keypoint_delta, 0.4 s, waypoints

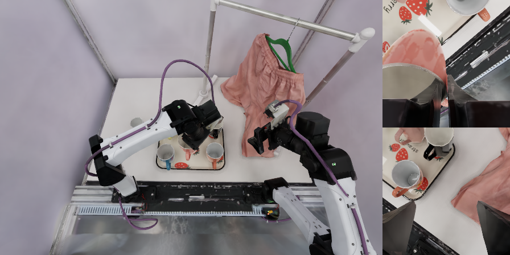R 235 571 289, -48 55 69, 82 1 57, 82. L -3 625 267, 21 96 17, 71 -3 -71, 7. Camera 856, -2 87 49, 100 3 0

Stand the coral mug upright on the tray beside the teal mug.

R500500500496500497504500503 L530569511471507497479505487
